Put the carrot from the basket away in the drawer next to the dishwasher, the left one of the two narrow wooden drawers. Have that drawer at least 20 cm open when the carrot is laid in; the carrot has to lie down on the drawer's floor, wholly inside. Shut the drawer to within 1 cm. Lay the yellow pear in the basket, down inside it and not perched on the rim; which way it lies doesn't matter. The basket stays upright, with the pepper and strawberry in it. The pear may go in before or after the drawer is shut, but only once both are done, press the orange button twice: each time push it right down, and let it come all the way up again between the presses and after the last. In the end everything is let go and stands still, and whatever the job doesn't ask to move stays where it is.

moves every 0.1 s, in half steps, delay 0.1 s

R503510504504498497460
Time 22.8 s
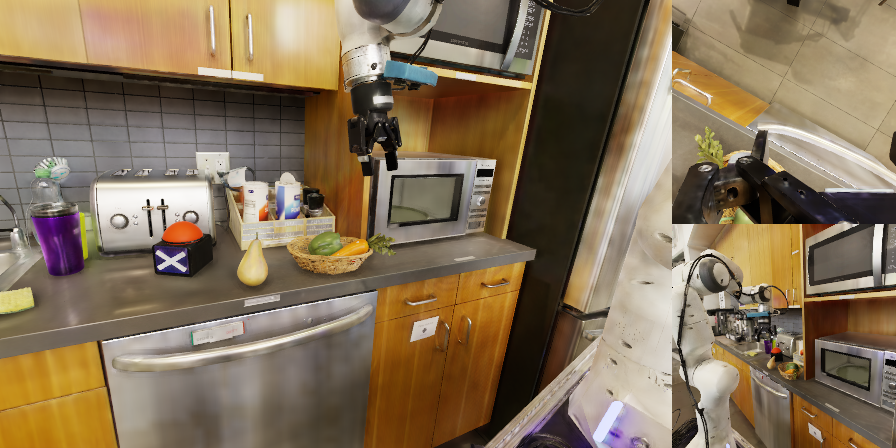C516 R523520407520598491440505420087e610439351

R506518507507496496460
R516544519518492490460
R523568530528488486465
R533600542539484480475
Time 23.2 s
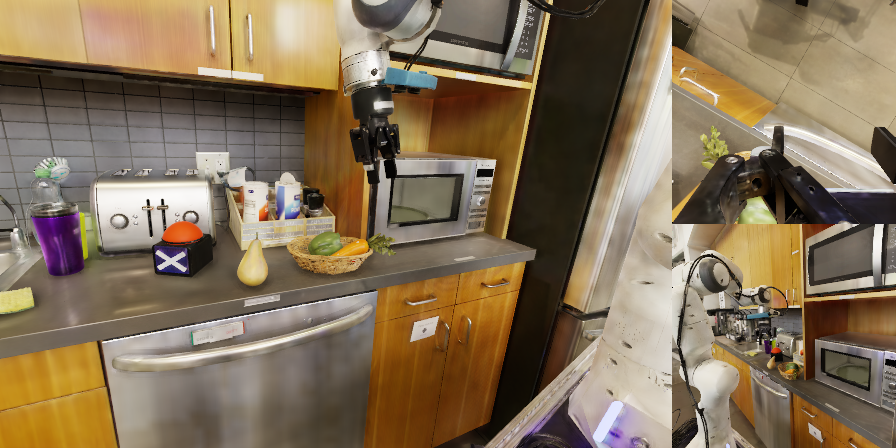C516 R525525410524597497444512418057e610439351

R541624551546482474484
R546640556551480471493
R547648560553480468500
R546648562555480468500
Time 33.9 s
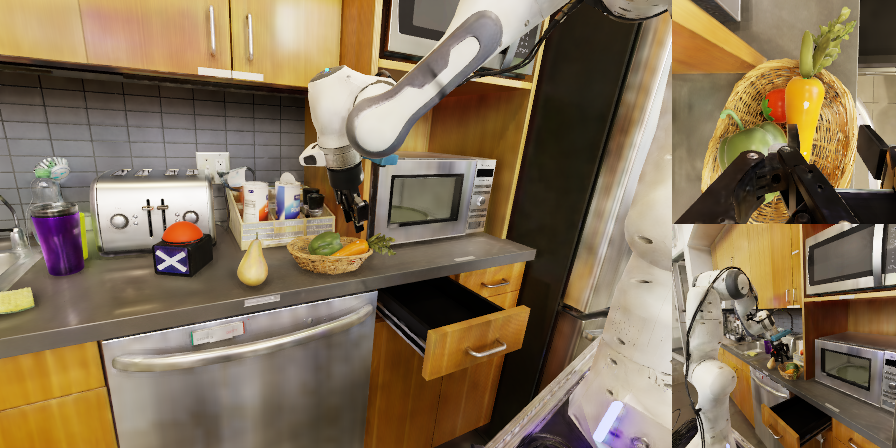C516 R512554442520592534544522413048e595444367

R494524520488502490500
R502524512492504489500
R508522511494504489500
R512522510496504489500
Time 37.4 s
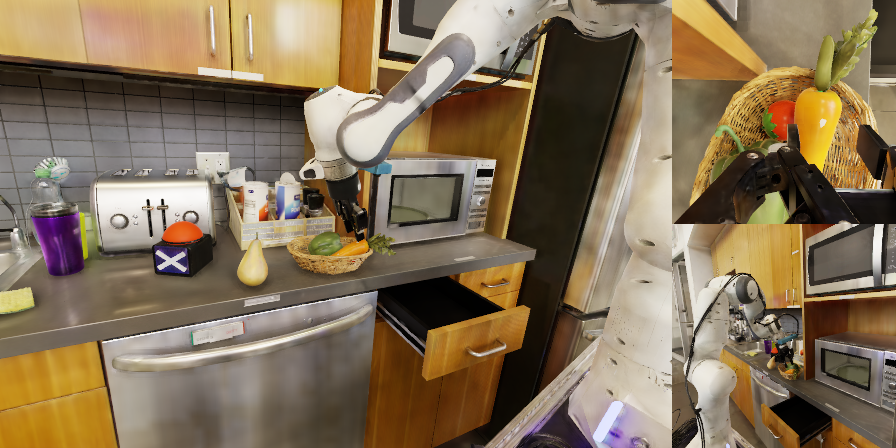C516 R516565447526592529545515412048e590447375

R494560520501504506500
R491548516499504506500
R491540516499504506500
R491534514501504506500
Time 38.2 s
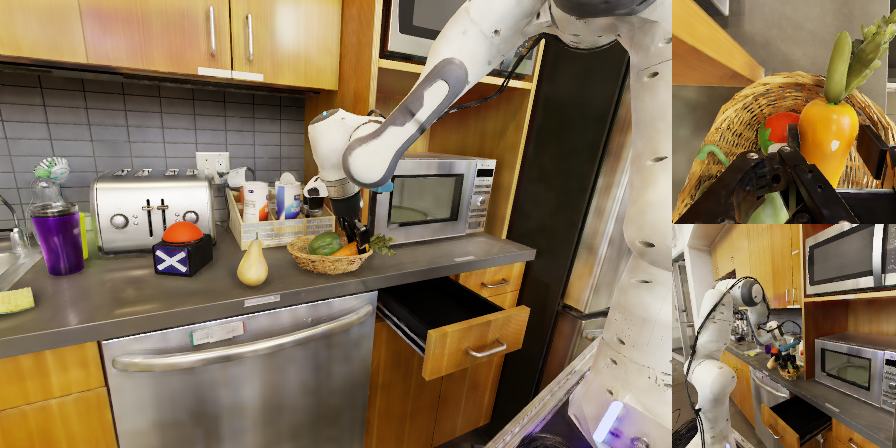C516 R518573450526592529545515412048e588450379

R487518507501504506500
R487516507499504506500
R487516507499504504500
R491516506
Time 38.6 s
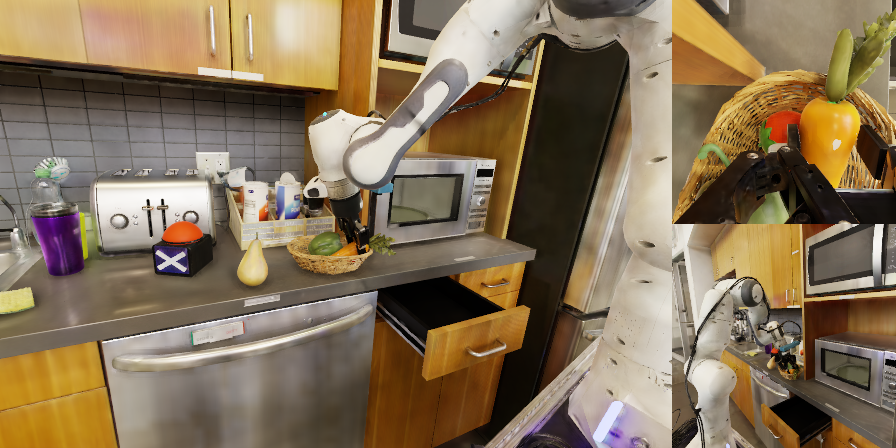C516 R517574450525592529545515412048e588450380

R491512504
R491506504
R491500504
R495496503
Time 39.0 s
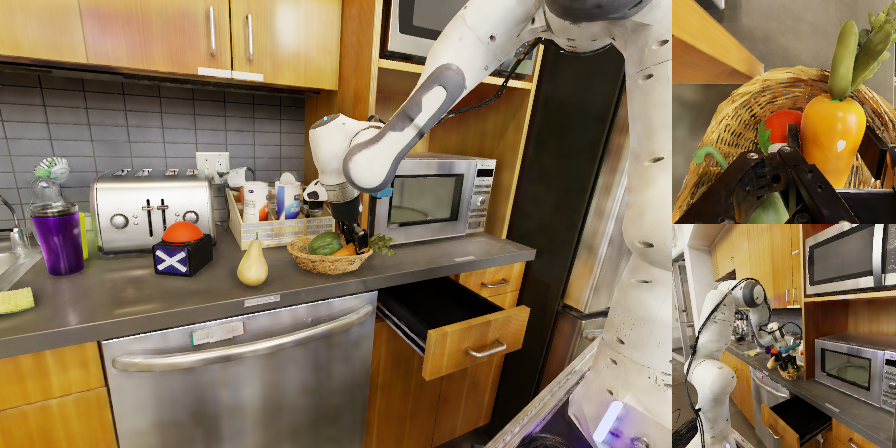C516 R516576450525593528543516411048e587451381

R496496501
hold
hold
R504498497
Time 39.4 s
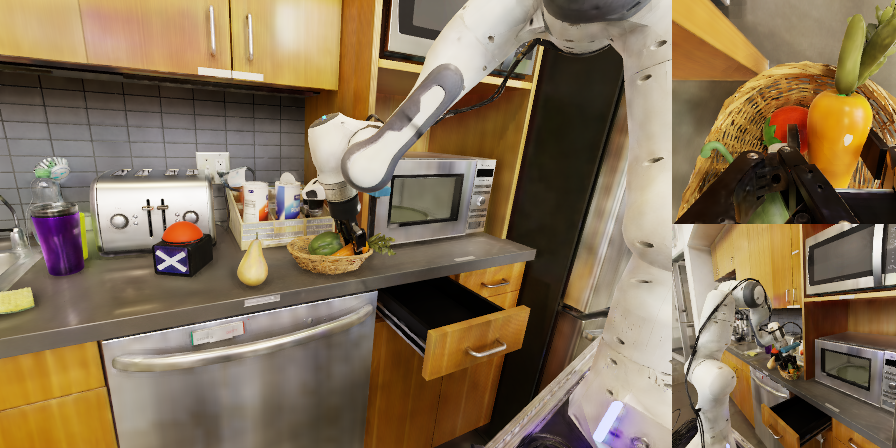C516 R515575451524593528543516411048e587451381

R506498499
R506498499
R506498499
R504498499
R504498497
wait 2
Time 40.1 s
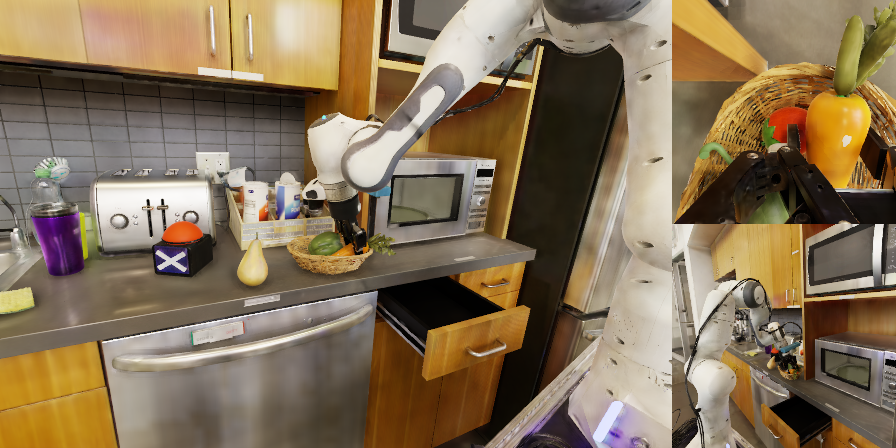C516 R516575450525593528543515411048e587451381

hold
hold
R500500500500500500460
R500500502500500500460
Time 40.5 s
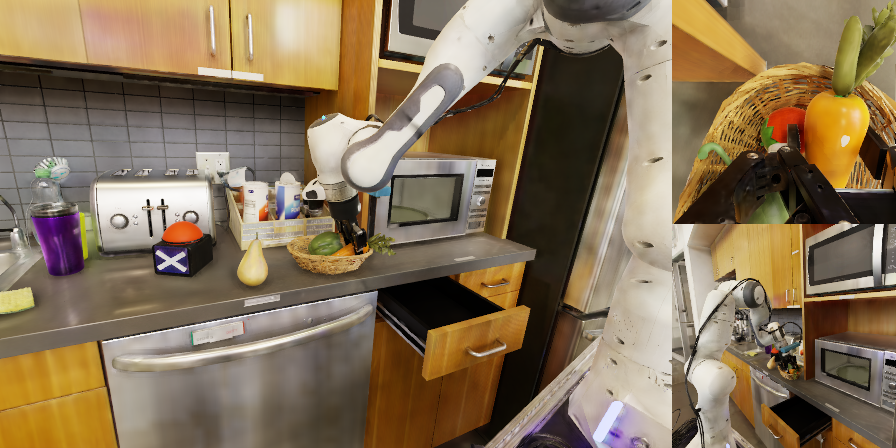C516 R516575450525593528543515411045e587451381

R500500500500500500460
R500498500500500500464
R500490500500500500466
R500480500500500500466
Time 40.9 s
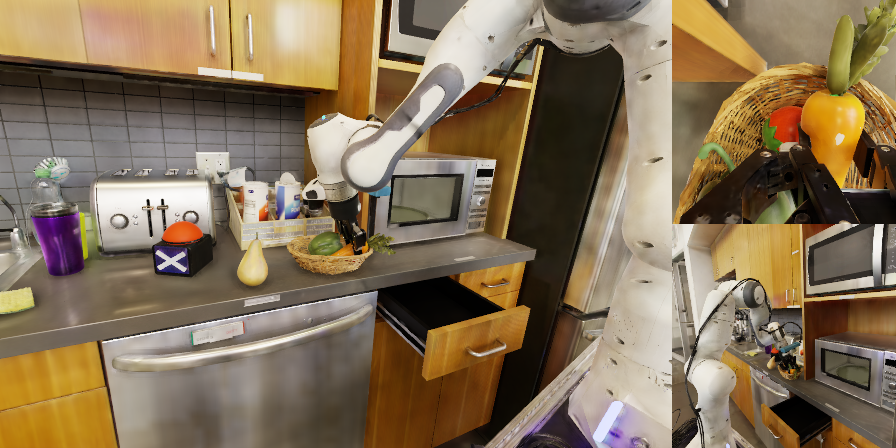C516 R516575450525593528543515411035e587451381

R502454500500500500466
R504428497
R508398490
R513376483
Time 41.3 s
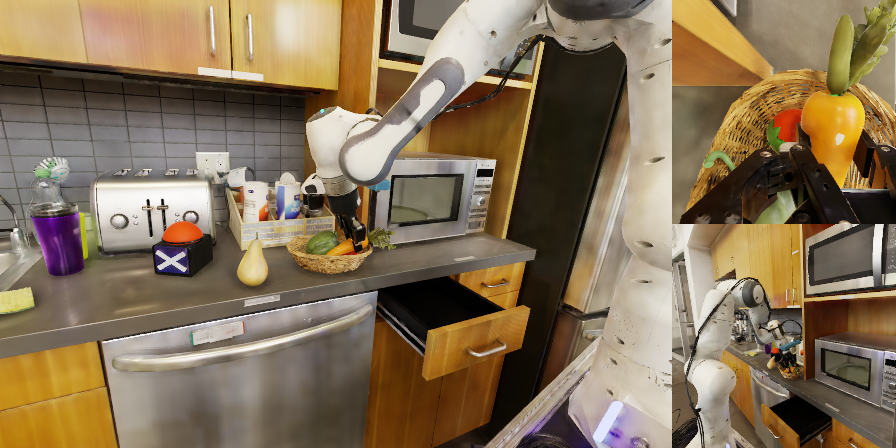C516 R516568451526592529543516411035e589449378

R516390480
R518414478
R516452480
R513482483
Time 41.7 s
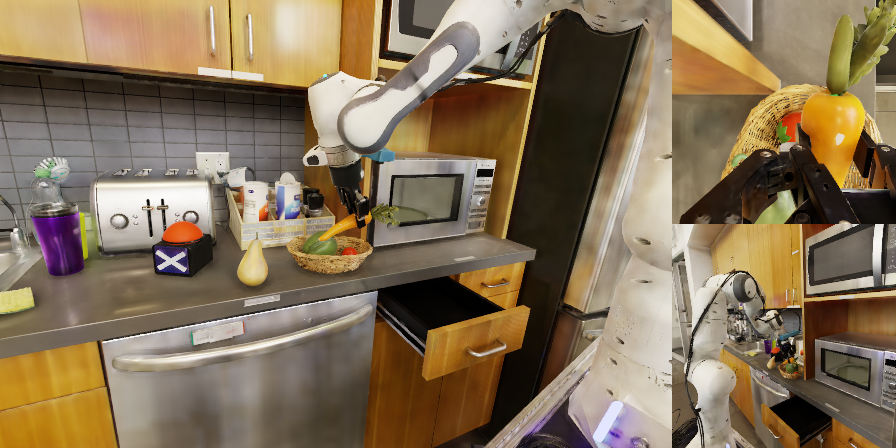C516 R517553450526592530542517411035e593446372

R511500485
R510508488
R508506488
R506502491
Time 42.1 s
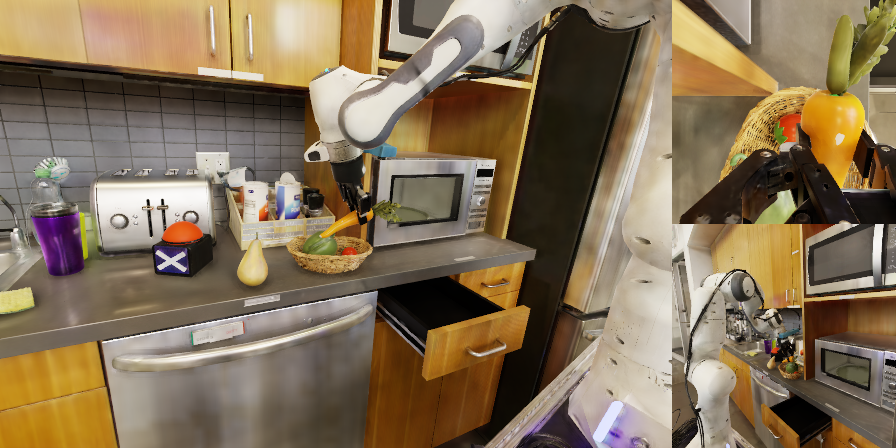C516 R518553449526592529543516411035e594445371

R503498495
R502496498
R500496498
hold
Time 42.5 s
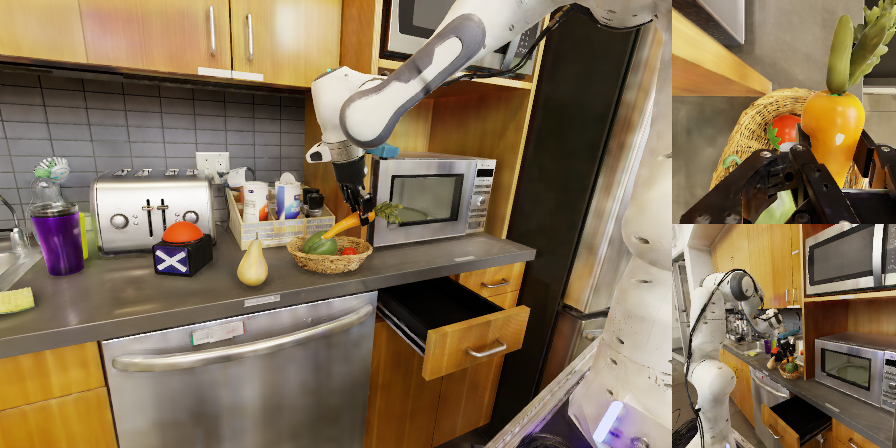C516 R519553448526593528543515411035e594445371

R496500501
R496502503
R496504503
R496504503
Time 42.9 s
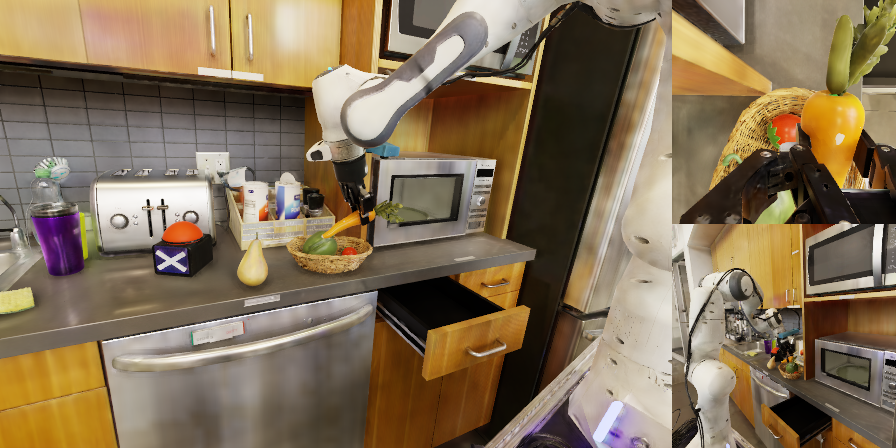C516 R518553448525593528543515411035e595444370

R496502503
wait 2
R498500490
R500500480502500500490
R514504458
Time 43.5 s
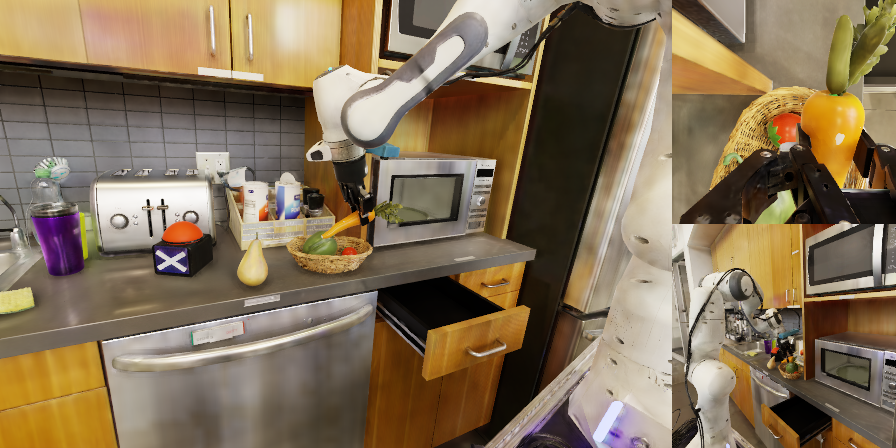C516 R518553448525593528544515411035e595444369

R530508439
R567518431500504502490
R598528430499508504490
R634544445496516509490
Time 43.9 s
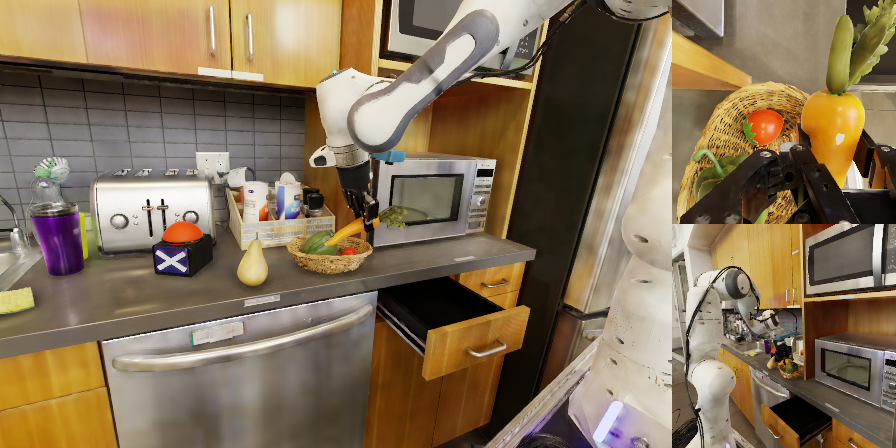C516 R523557439525593526544513411035e599442365

R657556461493522514490
R671566478490526519490
R673572488486528519490
R667578496484528522490
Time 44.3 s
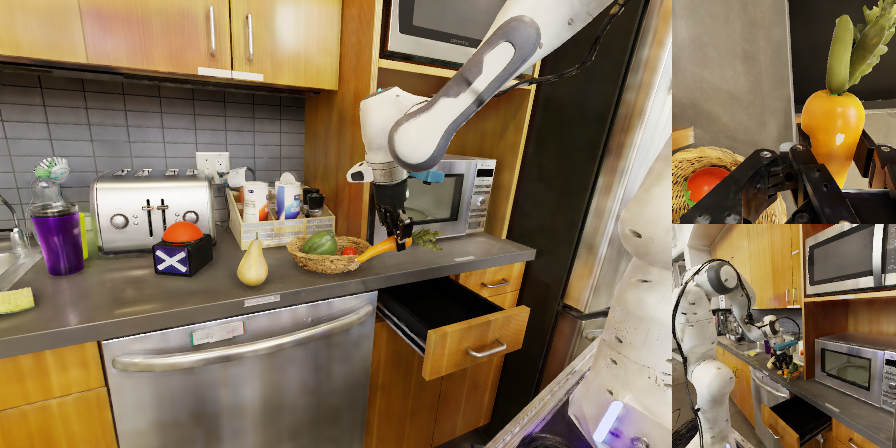C516 R547567436521596517532510406035e606440358

R655584500484530522490
R635600500484528520490
R619614502485524517490
R586620500488518513490
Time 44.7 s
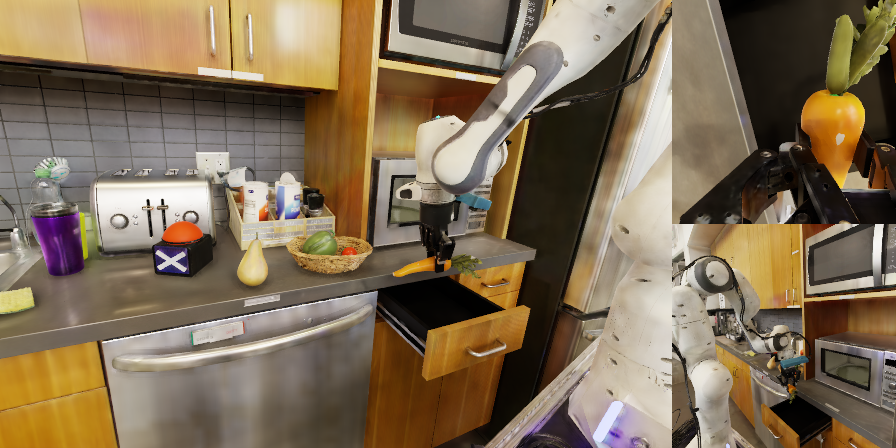C516 R570581436512599507516505401035e610440359

R562624501490514510490
R535614503491508506490
R519604504493506504490
R509588506494502501490
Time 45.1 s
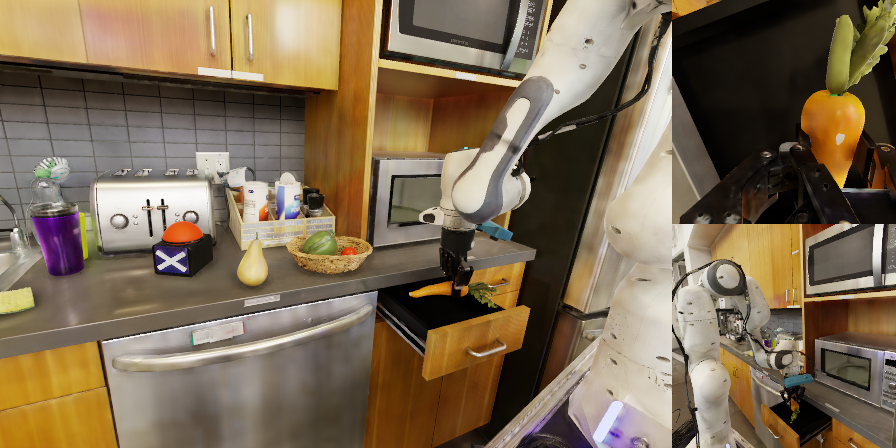C516 R578597436507600503509502400035e608442370

R508576509
R505562513
R503554516
R501544516
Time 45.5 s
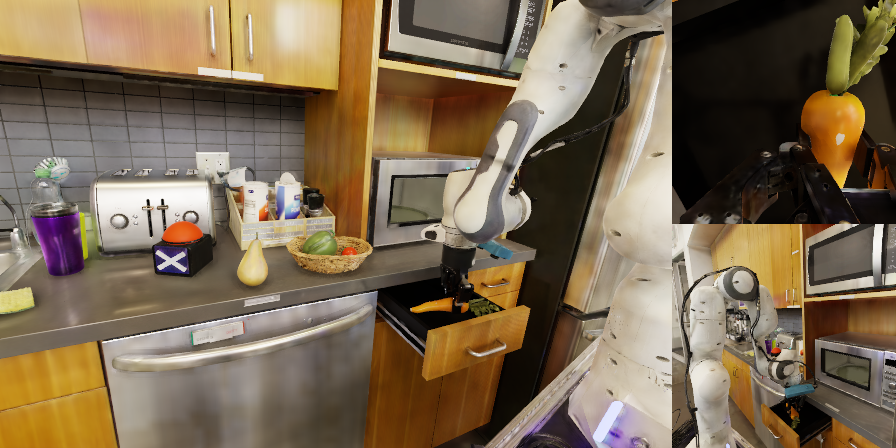C516 R579606435505600501509501400035e604445380

R501540514
R499532513
R498528511
R498524509
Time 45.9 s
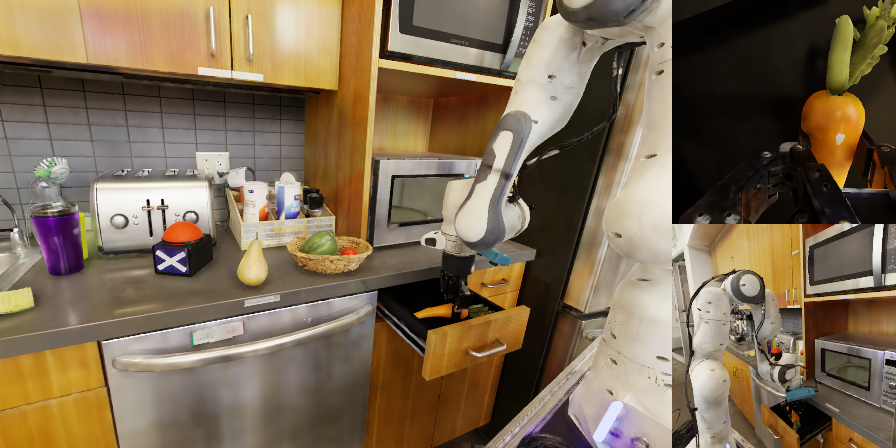C516 R580610436505600501510500400035e603448384

R498522509
R496518509
R496514509
R496512509
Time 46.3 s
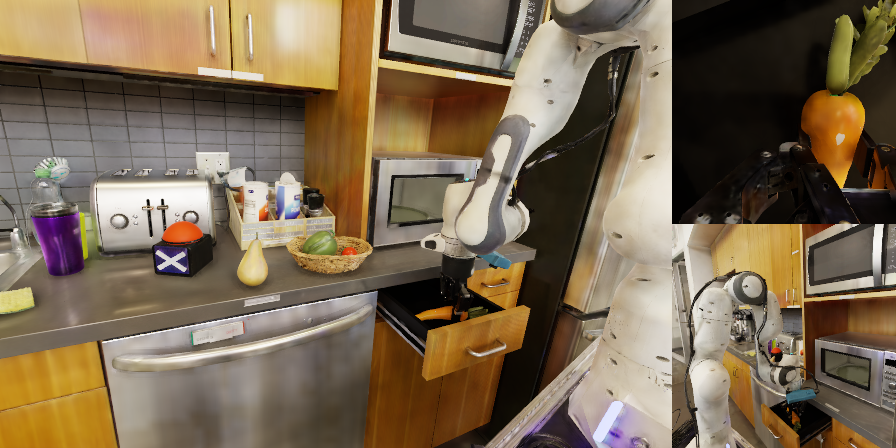C516 R580611436505600501509500400035e602448386

R495512507
R495510507
R497510505
R497508505
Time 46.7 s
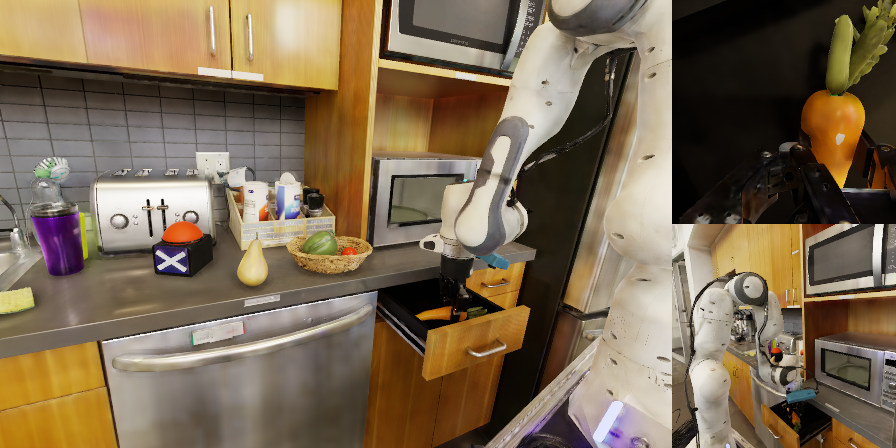C516 R579612436506600501509501400035e601449387

R500504502
hold
hold
hold
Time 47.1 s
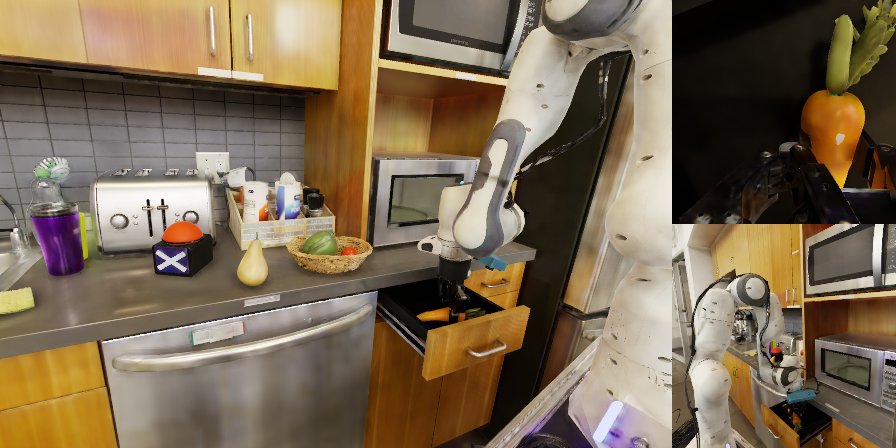C516 R579613437507600501509500400035e601450388

hold
hold
hold
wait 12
R502502498498500500514
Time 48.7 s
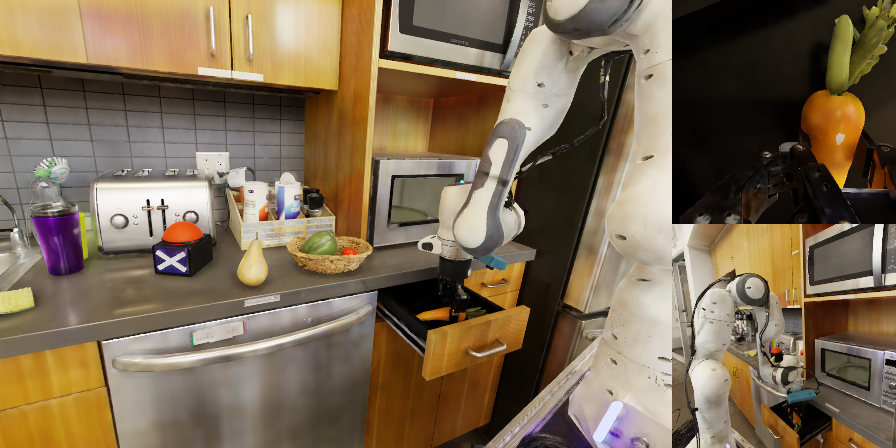C516 R579612437507600501509500400035e601450388

R500502498498500500506
R500502500500500500506
R498500500
R500494500500500500508
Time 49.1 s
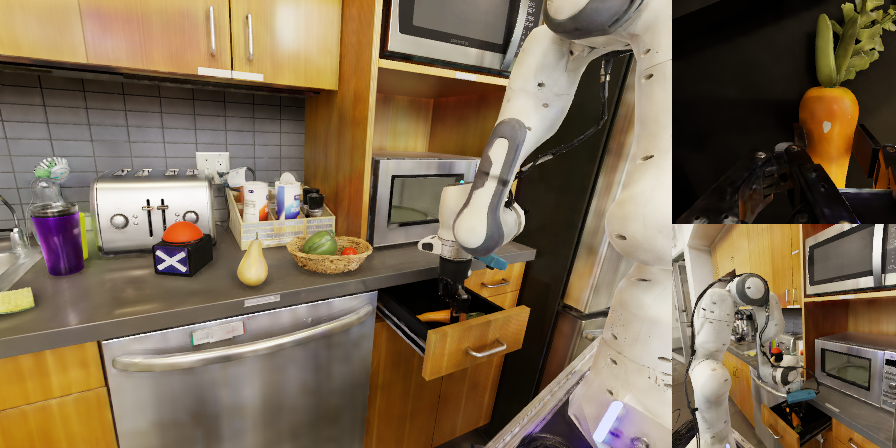C516 R580612437507600501509500400040e601449387

R500488500500500500508
R500472498500500500506
R500458498
R501438496
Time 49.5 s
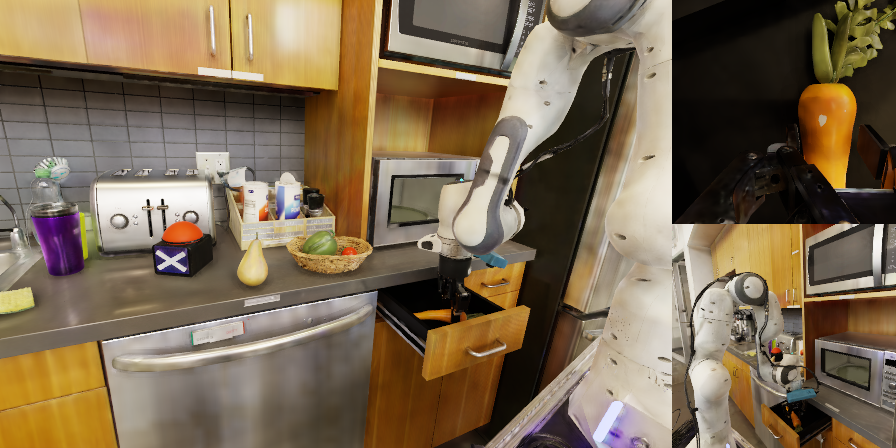C516 R579610437508600501508500400048e602448384

R503422495
R505428495
R507438494
R507462492
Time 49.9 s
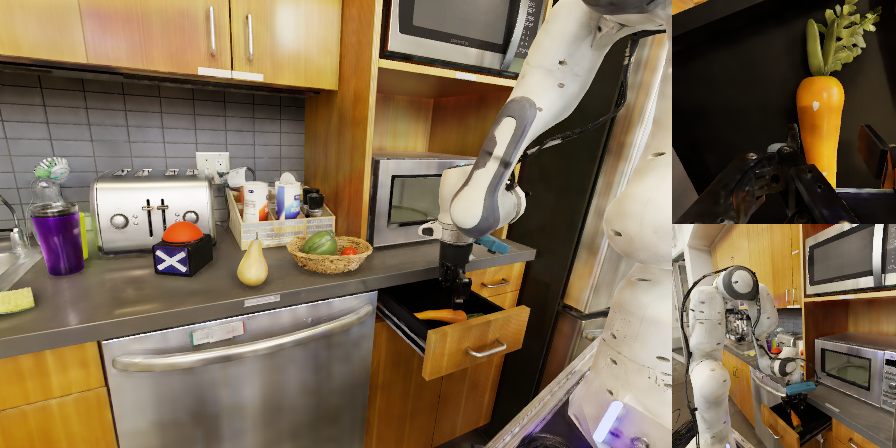C516 R579600437508600501508500400048e606444376

R505482493
R503494495
hold
hold
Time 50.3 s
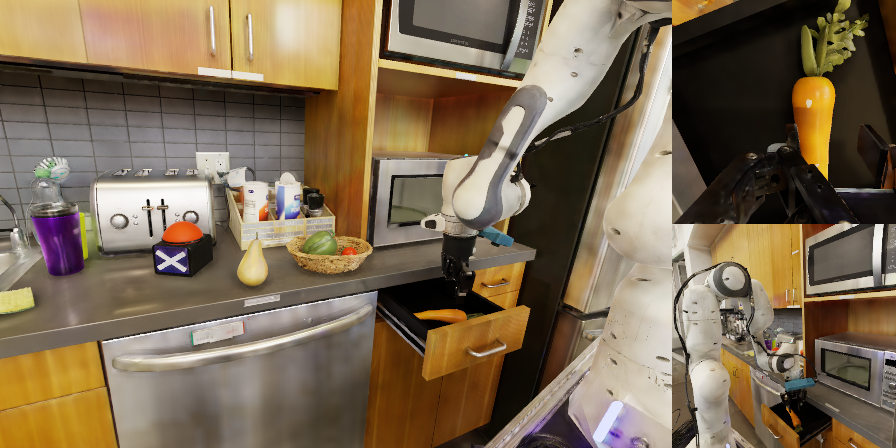C516 R580598436508600501508501400048e607442372

hold
hold
hold
hold
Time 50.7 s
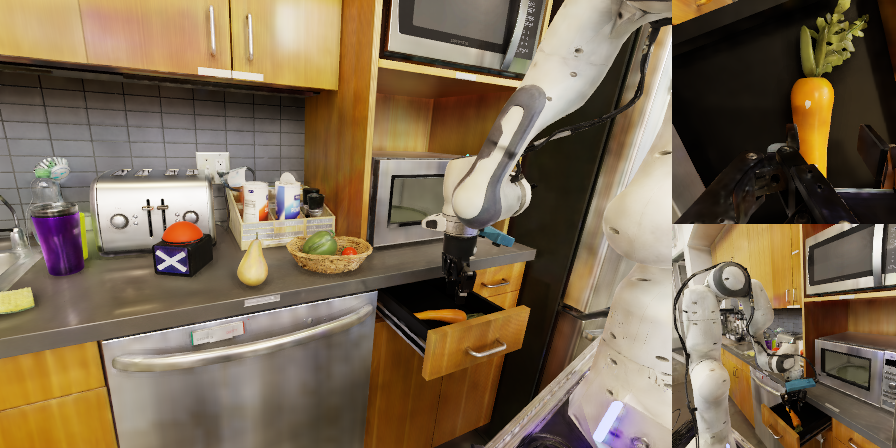C516 R580598436507600501509500400048e608442372

hold
R495498497502502498460
R494496493501502496460
R487486478506506489460
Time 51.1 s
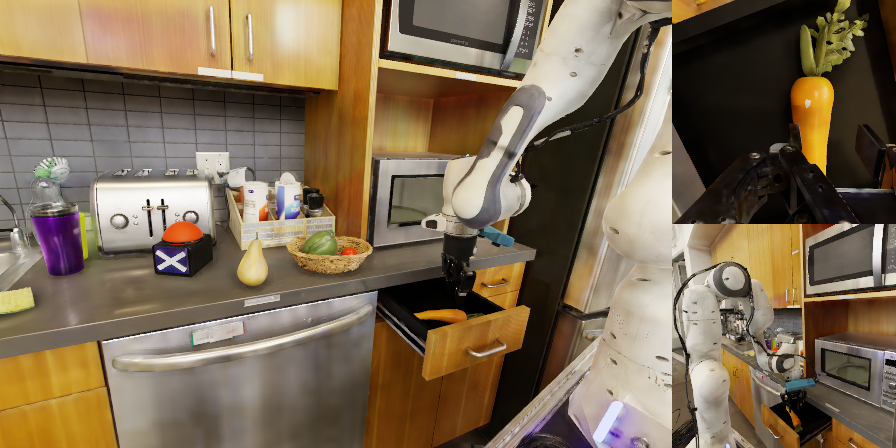C516 R580598436507600501509500400036e607442371

R482474465510510480464
R471458439518516470473
R462446416526520460482
R459444392538522457492
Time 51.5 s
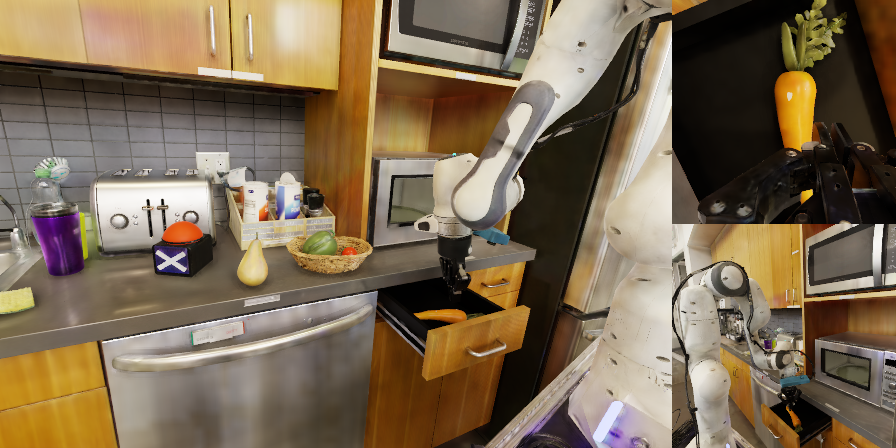C516 R576595428521598503504503400000e607441366

R460446380546524458500
R471464371556522466500
R479478372562522473500
R488502384564518483500
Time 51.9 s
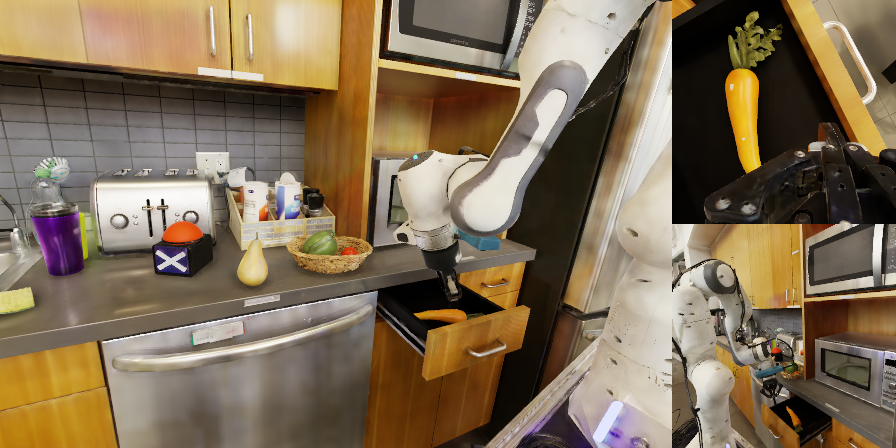C516 R570589408542588521497524403000e605440355

R493518397563514491500
R498538423561510499500
R497558439557508506500
R500580461550506516500
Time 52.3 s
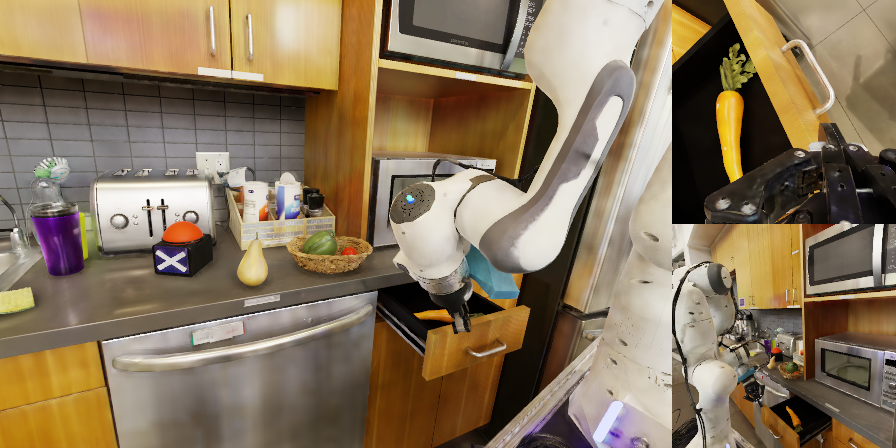C516 R571591394547576545494554416000e600441353

R501596475543504522500
R504602491534502524500
R506602499525502523500
R501584504518502519500
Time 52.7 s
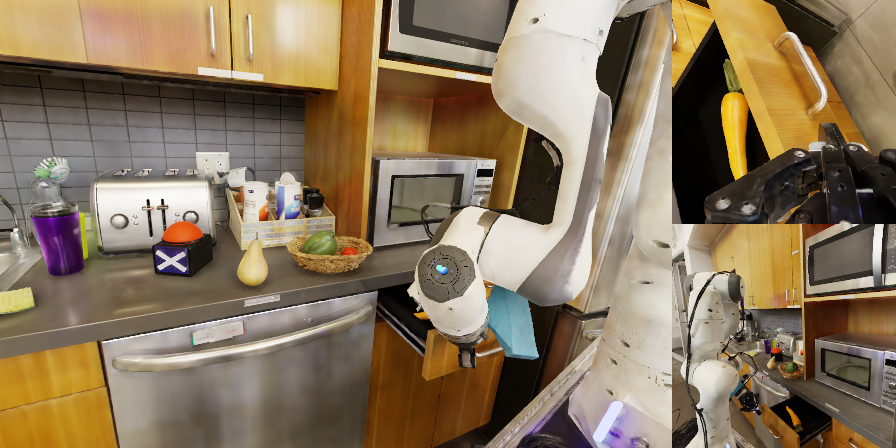C516 R573602393539569561489570429000e588445364

R495568505512502516500
R484548510509500512500
R478532513509498512500
R468522531511496514500
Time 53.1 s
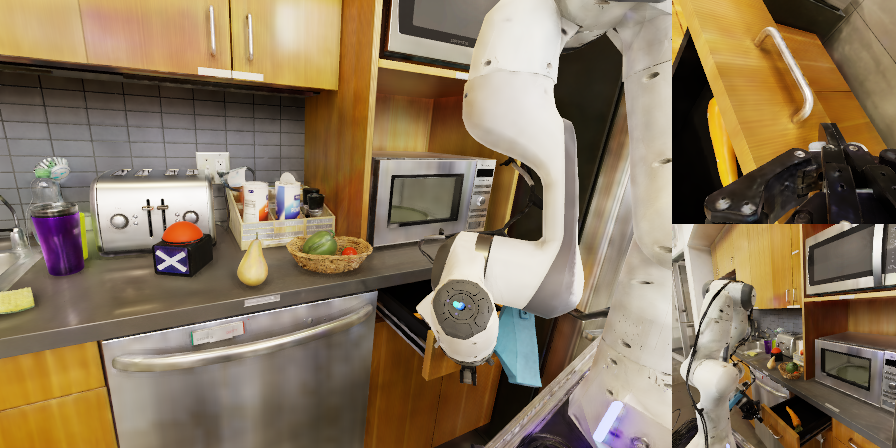C516 R574609395537567564485572432000e581450372

R461518549514494518500
R449518580521492522500
R440520603526490527500
R427520628531488530500
